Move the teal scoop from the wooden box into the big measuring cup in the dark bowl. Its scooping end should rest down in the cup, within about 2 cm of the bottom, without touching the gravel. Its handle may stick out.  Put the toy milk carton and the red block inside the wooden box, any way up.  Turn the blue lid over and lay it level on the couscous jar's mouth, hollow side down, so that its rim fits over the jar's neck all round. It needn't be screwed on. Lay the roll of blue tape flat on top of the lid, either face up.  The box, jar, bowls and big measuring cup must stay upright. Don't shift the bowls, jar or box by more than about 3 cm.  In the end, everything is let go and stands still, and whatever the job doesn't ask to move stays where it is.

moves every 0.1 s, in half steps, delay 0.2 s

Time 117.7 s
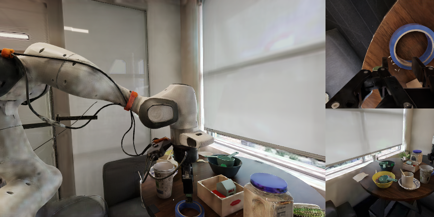C503 R514581371505600498514501599042e395486359

R501502504
R499500504
R499500504
R499500504
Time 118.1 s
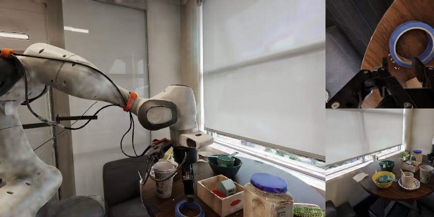C503 R515581371507600499514500599042e394486359

hold
hold
hold
hold
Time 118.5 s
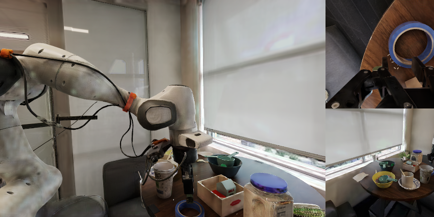C503 R515581371507600499513500599042e394486359

hold
R501518497
R501536497
R500572494501502502500
R500602494
R502606493
R504598494
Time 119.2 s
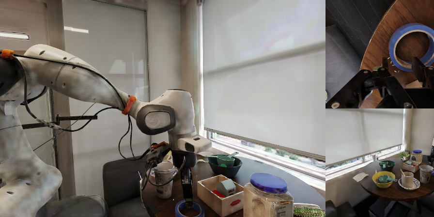C503 R514586371508600499513500599042e395486359

R506564494
R509532495
R509512495
R508502493
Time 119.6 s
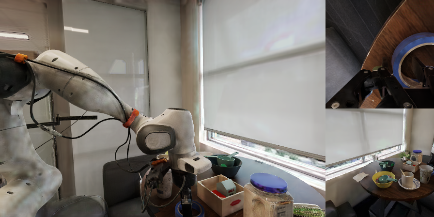C503 R514599371507600499513500599042e399486359

R508502493
R508502493
R506502494
R507502496
R508502497
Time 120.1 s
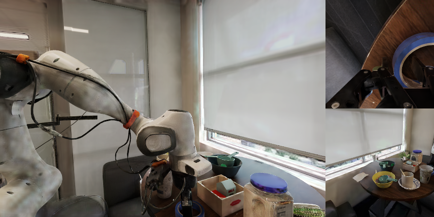C503 R514600371507600499513500599042e400486359

R506502500
R506500500
R504500501
hold
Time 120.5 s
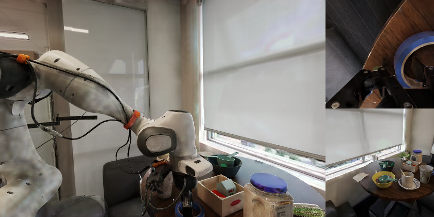C503 R514600371507600499514500599042e401486359

hold
hold
hold
hold
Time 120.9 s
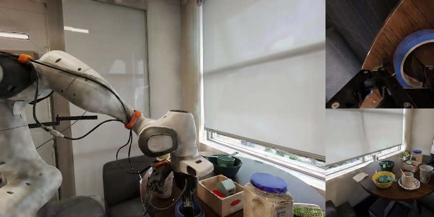C503 R515600371507600499514500599042e402486359

R497498499500500500460
R497498499500500500460
R498498501500500500462
R498498501500500500472
R498498501500500500482
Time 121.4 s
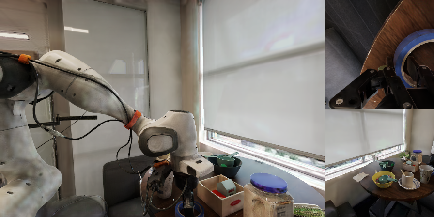C503 R515600371507600499514500599023e402486359

R498498501500500500487
R498498501500500500487
R498498501500500500487
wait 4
R498482501
R498466501
R496426501
R494390500
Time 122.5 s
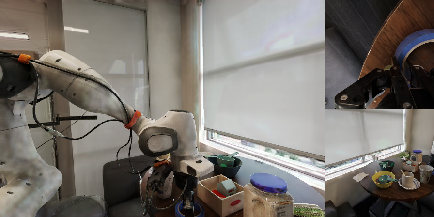C503 R515600371507600499514500599013e401486359

R494362500
R492348501
R509352497
R527360493
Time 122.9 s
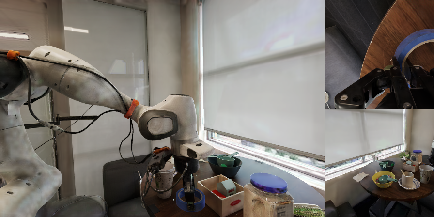C503 R516585370508600498515501599013e396486359

R576378481
R620392467
R656404457502496506490
R680414451503494508490
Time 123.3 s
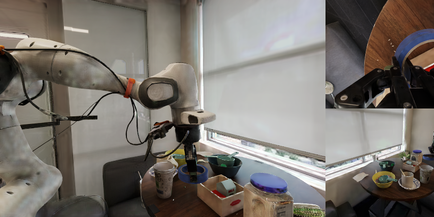C503 R520563369510599498516501599013e395487358

R690442452503494509490
R695466452501494510490
R692510455501494508490
R689546459501492508490
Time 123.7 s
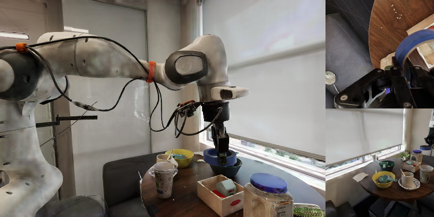C503 R541548362510599499517500598013e414489357

R654558470500492506490
R621554477500492506490
R577534489499492504490
R542512499499492503490
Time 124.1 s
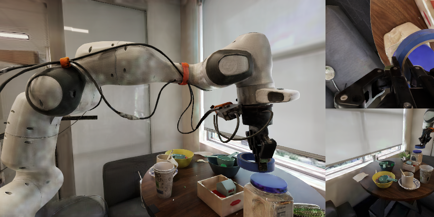C503 R564553355508600499518499598013e438498356

R520498502499492503490
R508494504499492503490
R504498505499492503490
R504504505499492503490
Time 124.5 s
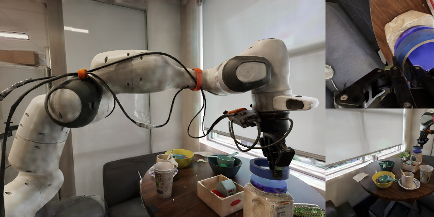C503 R571556354508600499518499598013e446503355

R506508504499494503490
R506508504
R503506503
hold
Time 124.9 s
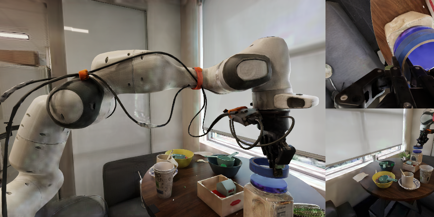C503 R571555354507600499515500599013e447504356

hold
R497496499
R497496499
hold
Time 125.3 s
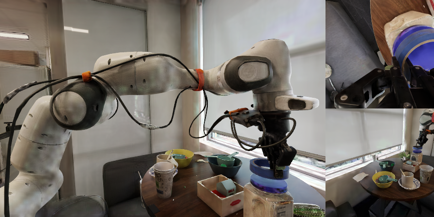C503 R572556355507600499514500599013e448505356

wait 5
R498508501
R499516503
R499526503
R501534502
R503534501
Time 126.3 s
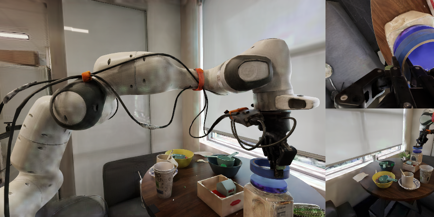C503 R572556354507600498515501599013e448505356

R505530503
R507522502
R509514501
R509508501
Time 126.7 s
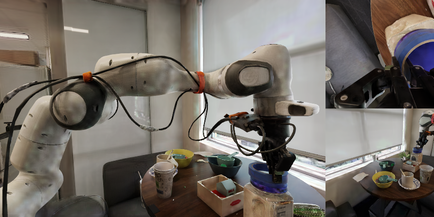C503 R571560355505600499514501599013e448505356

R509506501
R509506501
R509506501
R504506501
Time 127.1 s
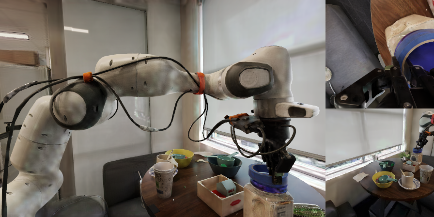C503 R571561355505600499514501599013e448505356

hold
hold
R494496500
R494496500
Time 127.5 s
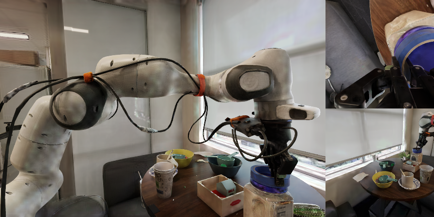C503 R573562355507600499514501599013e448505356

R496496501
hold
hold
hold
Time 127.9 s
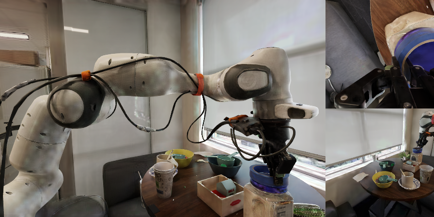C503 R572561355507600498514501599013e447504356

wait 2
R503500501502500499523
R503500501502500499523
R503502501502500499523
R503502501501500502513
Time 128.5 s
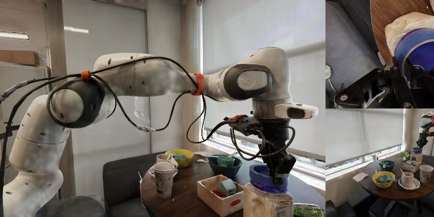C503 R572561355507600498514500599018e447504356

hold
hold
hold
hold
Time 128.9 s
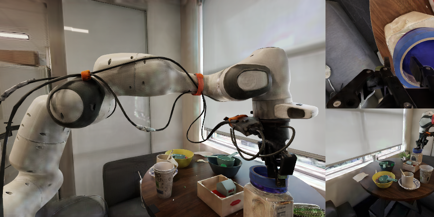C503 R572561355507600499514500599036e447504356

hold
hold
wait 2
R500482500500500500500
R500470500501500497500
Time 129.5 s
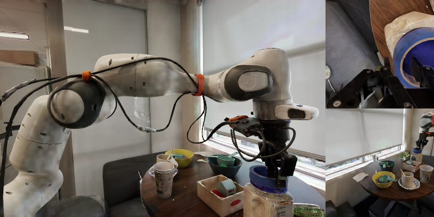C503 R572562355507600499514500599036e447504356

R494440500500500494500
R487416500500500494500
R460402499
R433394501
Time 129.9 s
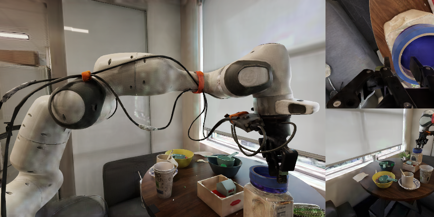C503 R573557355508600499515500599036e447504356

R429412500
R435432501
R452464501
R466490501
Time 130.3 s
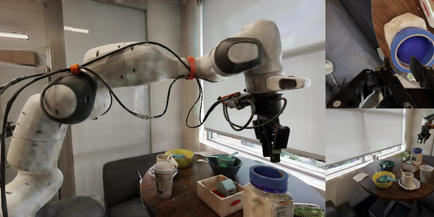C503 R568545355510599499515500599036e444501356

R477506499
R481510500
R481508500
R483504499
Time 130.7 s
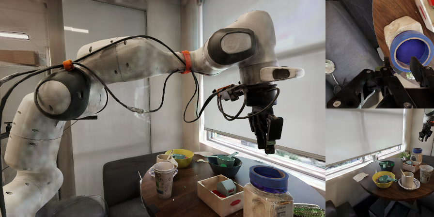C503 R564539355510599499515499599036e441499356

R485502501
R492502501
hold
R506504500
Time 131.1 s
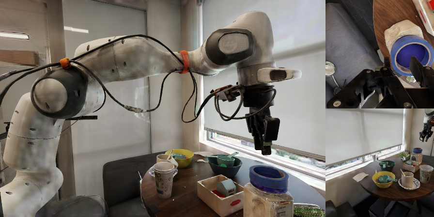C503 R562539355509600499515500599036e439498356

R508504499
R508502499
R506500500
R506498500
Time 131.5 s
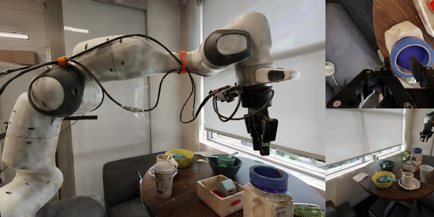C503 R561540355509600499515500599036e438497356

R504498501
R504500501
hold
hold
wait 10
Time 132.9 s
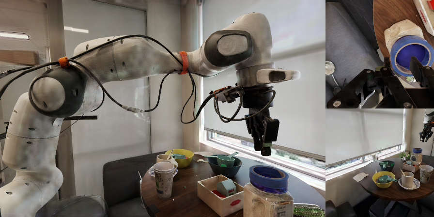C503 R562540355510599499514500599036e438498356

done
